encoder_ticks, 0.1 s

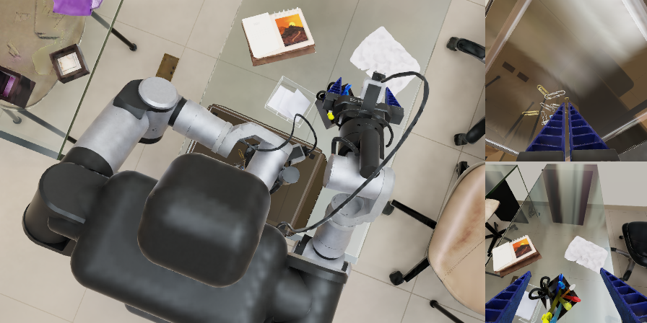R joints -12 -9 -6 -137 -15 87 -92, 445 -217 234, 81 13 -58, 15 -99 0, 103. L joints -65 9 -81 -91 54 87 39, 194 -67 22, 0 0 -100, -74 -68 0, 7. Camera 109 -67 1408, 7 3 -100, 36 -93 -1
1916,1951,1979,485,1881,3033,1006,103,1312,2149,1132,1014,2659,3041,2495,7

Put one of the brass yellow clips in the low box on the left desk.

1916,1951,1979,485,1881,3033,1006,103,1297,2179,1156,949,2680,3076,2477,5
